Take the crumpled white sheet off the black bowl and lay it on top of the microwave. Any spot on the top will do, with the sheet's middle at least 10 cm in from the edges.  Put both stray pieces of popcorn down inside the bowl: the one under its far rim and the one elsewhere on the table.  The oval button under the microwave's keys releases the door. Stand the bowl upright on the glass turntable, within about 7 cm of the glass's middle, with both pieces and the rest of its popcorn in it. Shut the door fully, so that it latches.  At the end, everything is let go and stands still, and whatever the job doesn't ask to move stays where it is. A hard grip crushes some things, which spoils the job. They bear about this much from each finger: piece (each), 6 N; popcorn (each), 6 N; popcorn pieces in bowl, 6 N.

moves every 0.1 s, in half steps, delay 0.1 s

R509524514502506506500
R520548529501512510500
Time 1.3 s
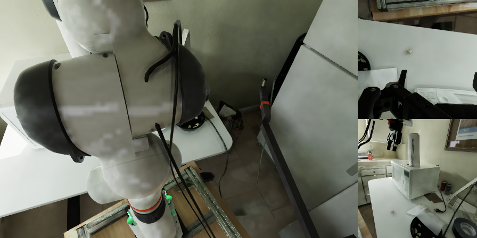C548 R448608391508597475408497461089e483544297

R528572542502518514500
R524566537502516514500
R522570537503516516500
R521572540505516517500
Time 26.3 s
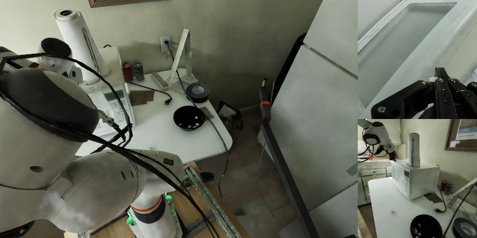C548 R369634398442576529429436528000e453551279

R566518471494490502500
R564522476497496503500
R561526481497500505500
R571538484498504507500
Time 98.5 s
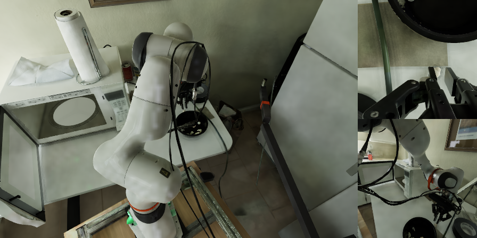C548 R506707457511596473407500463020e494576375

R519440381
R517464398
R525490406503500501500
R533510417
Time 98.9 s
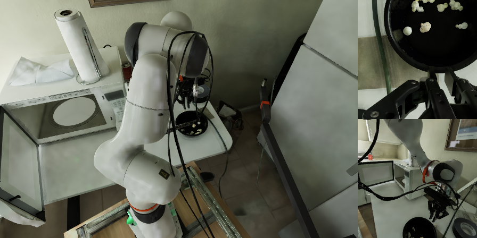C548 R510697445511595471406500465020e493566366

R543526415505500503500
R539522429505498503500
R544526432506498500500
R542524439508496500500
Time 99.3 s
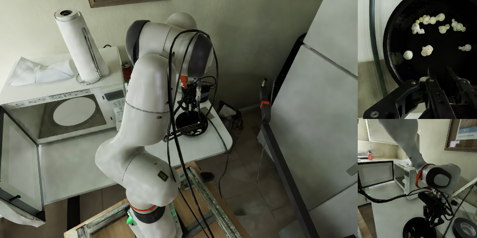C548 R515701435509595470405498467020e495563363

R540524441508496498500
R537520444506494498500
R527510458506494498500
R520510469508492498500
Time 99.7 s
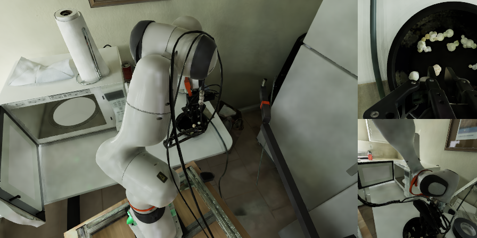C548 R521706428508595469405498469020e497563362

R515510474508492498500
R512512477508492498500
R512512477506492498500
R511512480506492498500
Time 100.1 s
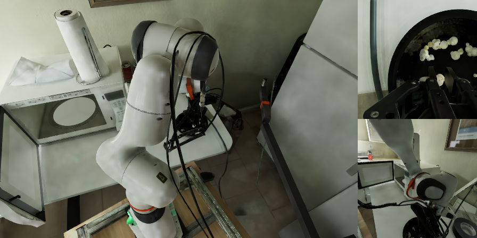C548 R522708425508595470405498469020e498563361

R511514482506494498500e496492493
R512516484506494498500
R510518484506494498500
R503514491506492498500
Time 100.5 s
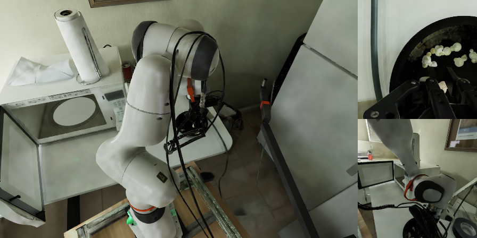C548 R524710423508595470405499469020e498563361

R500510494506492500500
R499506496506492498500
R501504496506494498500
R501504496506494498500
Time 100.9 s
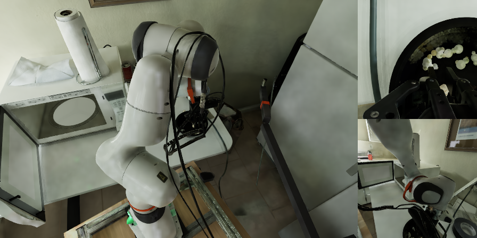C548 R524711422508595470405499469020e498564362

R501504496506494498500
R501502496504494499500
R501498496
R501494496
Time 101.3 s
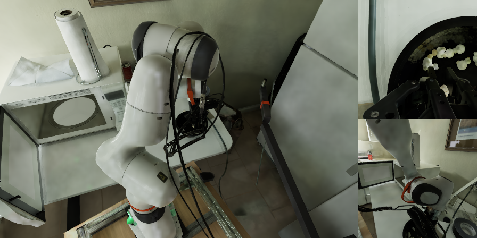C548 R524712422509595472406499467020e498564362

R501492497
R501490497
R501492497
R501494497
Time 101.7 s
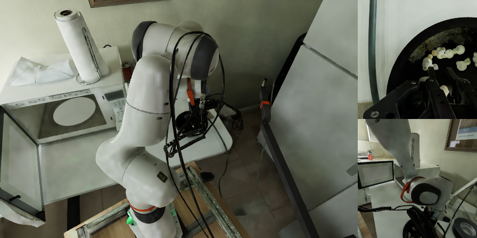C548 R524712422510596472406500466020e497563361

hold
hold
hold
hold
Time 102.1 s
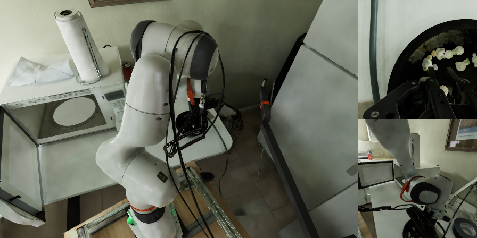C548 R524711422510596473406500466020e497562361

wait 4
R497476509500500500518
R495450516500500500518
R490426522500500500515
R487410525499500503505
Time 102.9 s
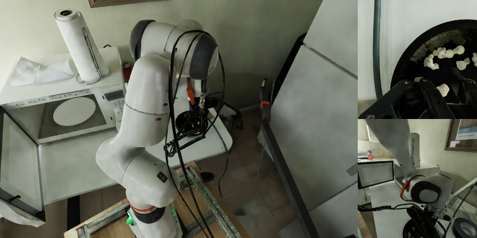C548 R525709423511596473406501465035e496561360

R467420542499494503500
R453440557499486504500
R446462556497484505500
R438484563497480505500
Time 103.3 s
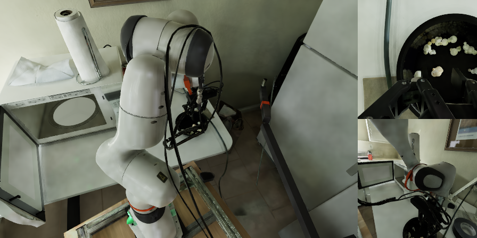C548 R521698429513596476408502461038e493558356

R433496569497478505500
R433506575497476503500
R433518580495474504500
R438528582494472502500
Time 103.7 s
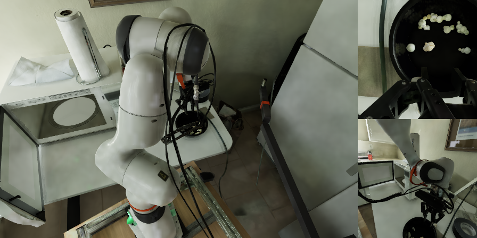C548 R512696437514597478414501450038e491559358

R445534578494474500500
R461530562494480500500
R469530554496484499500
R475528548495486497500
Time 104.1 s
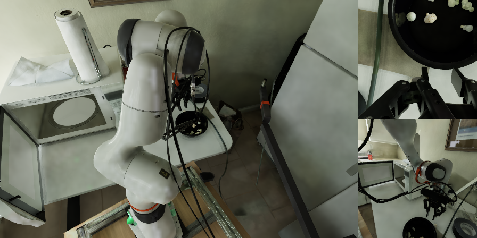C548 R504698446517597480421501439038e489563364

R476526543495488497500
R477524541495488497500
R478522536496490499500
R480520531496492499500
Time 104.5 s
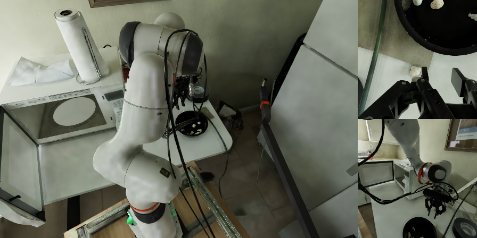C548 R501700451519596481425502434038e489565367

R484518528496494499500
R485518526495494497500
R485518526495494497500
R484518524495494497500
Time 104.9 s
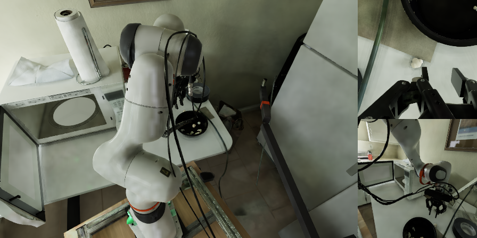C548 R499702454520596482428502431038e489567369

R487516519496496499500
R492514515
R495512512
R497510509e491516518
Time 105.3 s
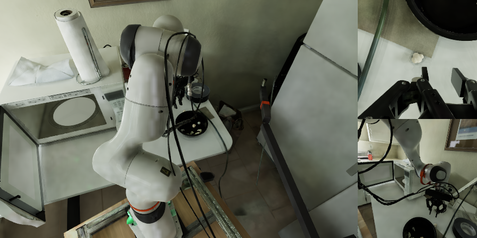C548 R497703455520596483429502429038e488568371

R497510509
R496510508
R494510508
R495508506
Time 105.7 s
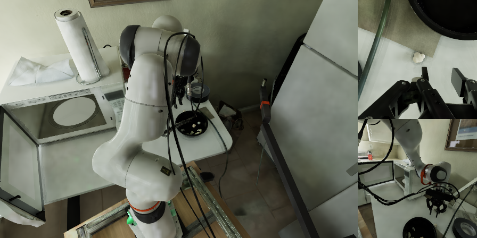C548 R498703456521596482430502429038e488569371

R497506503
hold
hold
hold
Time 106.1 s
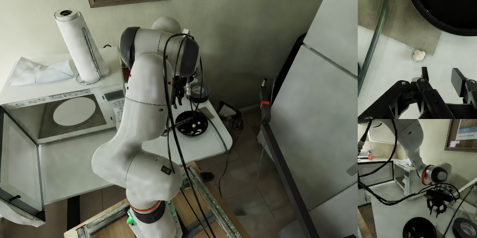C548 R497704457521596481429501429038e487571373

R499496498
R499496496
R499496496
R499498496
R499496496
R499498498
R499498498
R508502498503514503500
R516506499506526506500
R527510500511538507500
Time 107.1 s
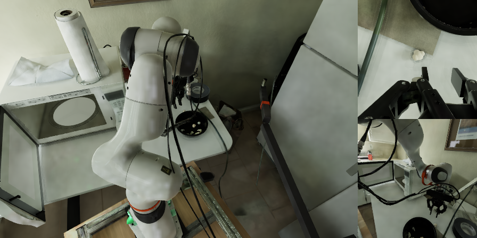C548 R497704457519596480428500431038e487571373

R535514506513544508500
R535516510518548509500
R533520511519548509500
R528530510519548509500
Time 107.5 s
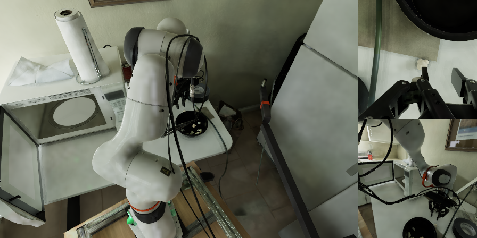C548 R502705456511598481416499446038e490571372

R527538506519548507500
R518544503516536505500
R511546501511526503500
R503544501509518501500
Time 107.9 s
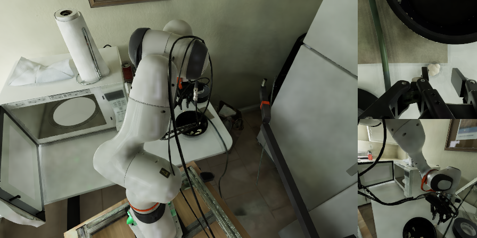C548 R506708457505599486407499463038e493571372

R499536504507512502500
R497532505507508502500
R499530504506508500500
R499530504506506500500
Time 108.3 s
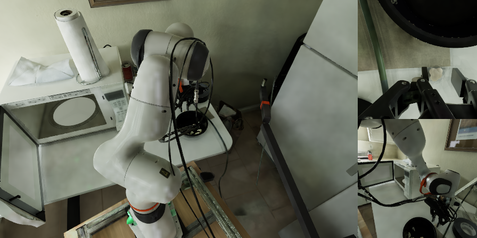C548 R506712456504599487406499467038e494573373

R501532504506506500500
R501530504506506500500
R501526504506506500494
R501520504504506499494
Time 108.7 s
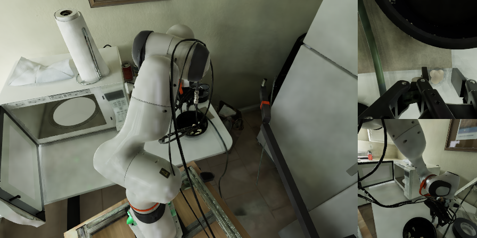C548 R506715456503599487406499467037e494574373

R500516506504504499495
R500514506506504498500
R500512506506504498500
R501512504
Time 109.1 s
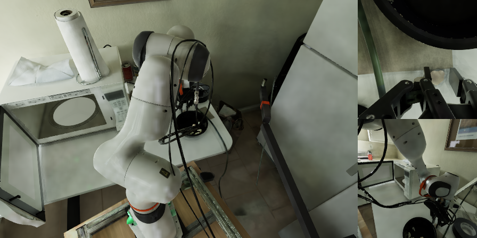C548 R506715456503599488405499468032e495575374

R503510501
R504506501
R504502499
R504498499
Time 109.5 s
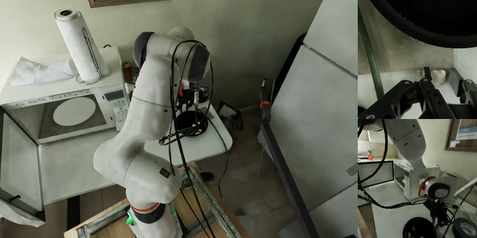C548 R506717457504599489405500469032e495575374

R502498499500500500494
R502496499500500500494
R500496500500500500495
hold
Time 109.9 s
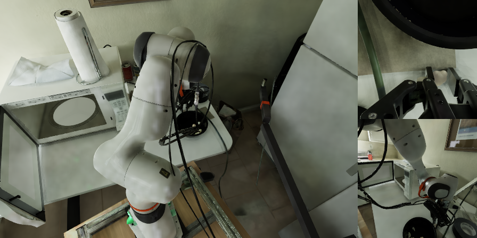C548 R506717457504599489405500469026e495575374

hold
hold
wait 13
R499500496498500501511
R499500496498500501511
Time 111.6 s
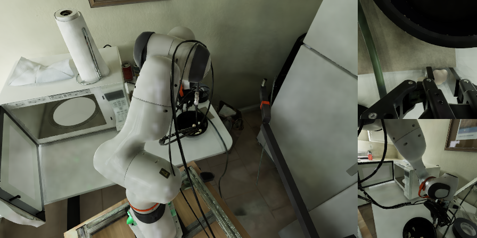C548 R506717457504599490405501469026e495575374

R499500496498500501509
hold
hold
hold
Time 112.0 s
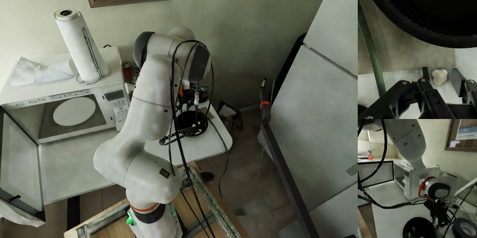C548 R506717457504599489405500469037e495575374

hold
hold
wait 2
R501500502500500500494
R501500502500500500494
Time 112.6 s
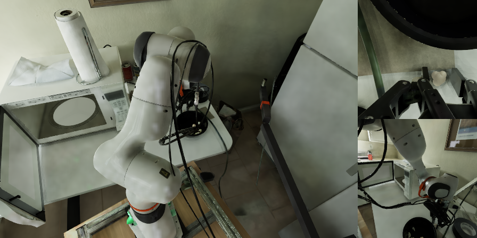C548 R506717457504599489405500469037e495575374

R501500502500500500494
hold
hold
hold
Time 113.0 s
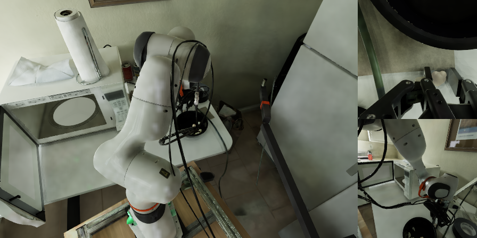C548 R506717457504599489405500469031e495575374

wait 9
R500502500500500500489
R500502500500500500489
R500502500500500500491
hold
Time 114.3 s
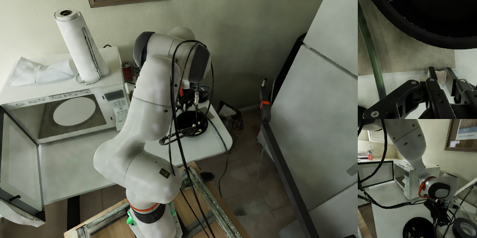C548 R506717457504599489405500469019e495575374

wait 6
R498490501
R499478503
R497448505
R496420508
R494428506
R492448502
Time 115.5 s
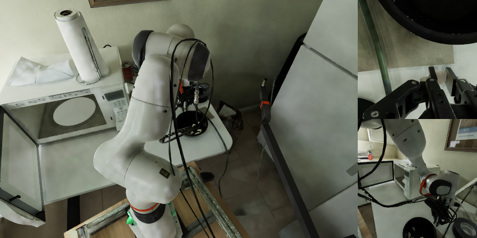C548 R507711458504599489405501470019e494573373

R495474497
R496492493
R496500493
R498500492
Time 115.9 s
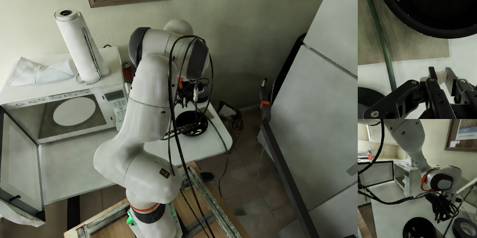C548 R506706459505599489405501470019e493571371

R499498496
hold
hold
hold
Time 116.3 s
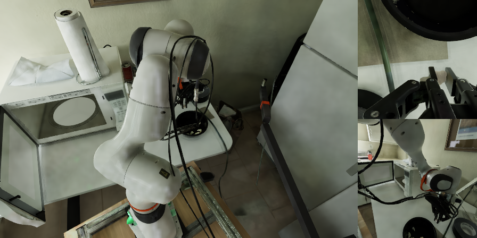C548 R506707458504599488405500469019e494570370

hold
hold
hold
hold
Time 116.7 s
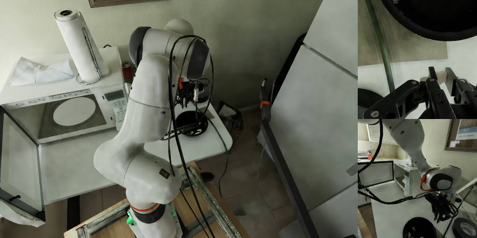C548 R506706458504599488405500469019e494570370

hold
R510476478500502500500
R518450457498504501500
R525440432497504499500
R528438414496504499500
R521452420495504497500
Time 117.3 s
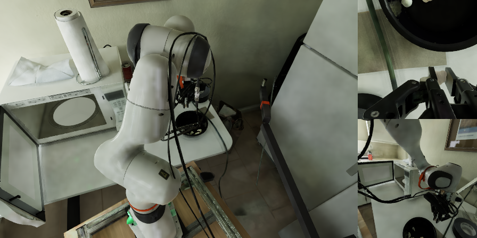C548 R509701453503599488404500471019e493566366

R516476416496504499500
R510498411496504499500
R508508424
R508522426
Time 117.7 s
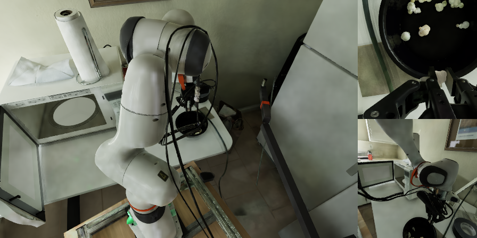C548 R512698440503599485404499473019e492559359

R511528434501502497500
R511524446
R513530460
R515532474
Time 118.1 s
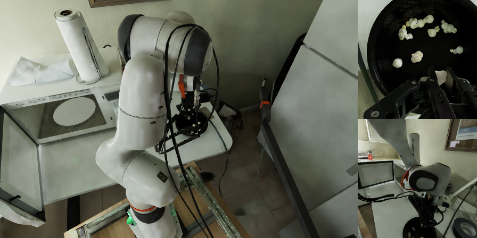C548 R512702429502599483403498475019e492557356

R516532483
R517526493
R515526500
R514526506
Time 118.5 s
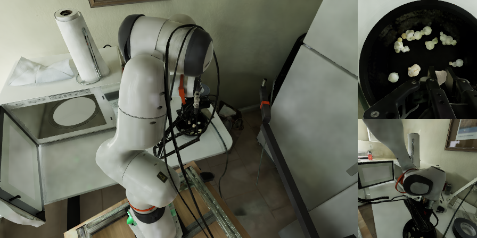C548 R512706425502599483403498475019e493557355

R516528510
R516532510
R514534512
R514534512
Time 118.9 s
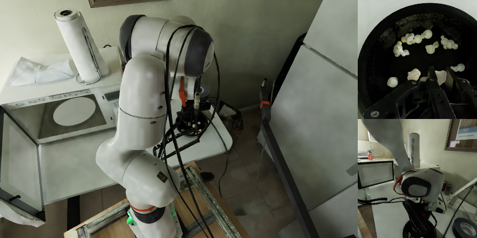C548 R512708423502599484403498475019e493557356

R512532513
R513526515
R513520515
R512516517
